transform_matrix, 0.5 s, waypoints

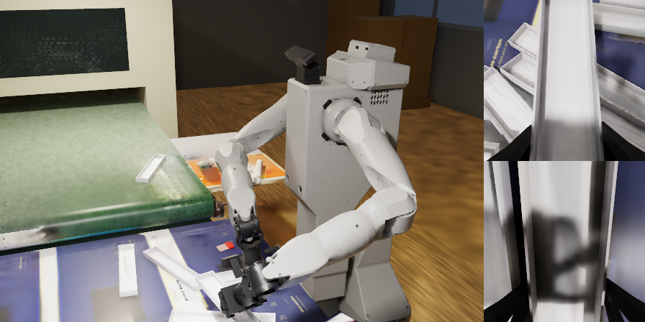R 408 350 14, -17 0 -99, -2 100 0, 62. L 563 596 135, 13 -65 -74, -98 -20 1, 55. Base. Camera 884 1662 936, -29 -89 -34, -95 31 0
right matrix: -0.986 -0.024 -0.167 0.408 -0.024 1.000 -0.002 0.350 0.167 0.002 -0.986 0.014; gripper: 0.062
left matrix: 0.155 -0.979 0.133 0.563 -0.728 -0.204 -0.655 0.596 0.668 0.005 -0.744 0.135; gripper: 0.055
base: 0.000 0.000 0.000

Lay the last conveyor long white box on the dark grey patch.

right matrix: -0.986 -0.023 -0.167 0.408 -0.024 1.000 0.000 0.331 0.167 0.004 -0.986 0.079; gripper: 0.072
left matrix: 0.154 -0.980 0.128 0.562 -0.734 -0.200 -0.649 0.597 0.662 0.006 -0.750 0.136; gripper: 0.050
